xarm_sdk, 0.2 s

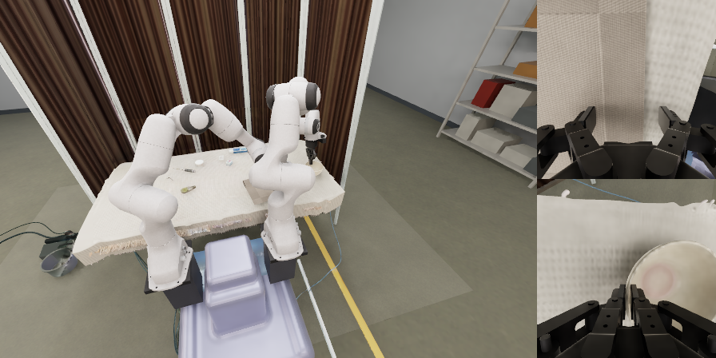R 456 -596 57, -20 1 -98, -98 -1 20, 5. L 252 -309 27, 0 2 -100, -99 -14 0, 68. Camera -645 -38 874, 76 -19 -62, -25 -97 -1
right.set_servo_cartesian([456.3, -595.9, 57.3, 168.7, 0.6, -89.8])
right.set_gripper_position(52)
left.set_servo_cartesian([252.3, -309.5, 26.7, -179.9, 1.3, -81.9])
left.set_gripper_position(684)

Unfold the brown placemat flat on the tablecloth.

right.set_servo_cartesian([455.6, -595.7, 58.3, 168.7, 0.5, -89.8])
right.set_gripper_position(0)
left.set_servo_cartesian([253.0, -315.9, 20.9, -180.2, 0.2, -81.6])
